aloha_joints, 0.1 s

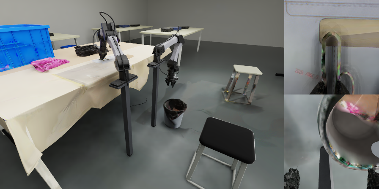R joints -104 164 53 21 3 3, -70 -454 453, -7 3 -100, -95 30 7, 60. L joints -31 149 132 -54 -9 -24, 507 -46 767, 35 -3 -93, -11 -99 -1, 14. Camera -564 879 1143, 47 -73 -50, -84 -54 0
[-0.547, 2.606, 2.309, -0.945, -0.164, -0.415, 0.15, -1.815, 2.871, 0.918, 0.374, 0.057, 0.058, 0.64]

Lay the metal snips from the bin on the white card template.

[-0.547, 2.611, 2.280, -0.901, -0.160, -0.416, 0.25, -1.815, 2.871, 0.918, 0.374, 0.057, 0.058, 0.64]
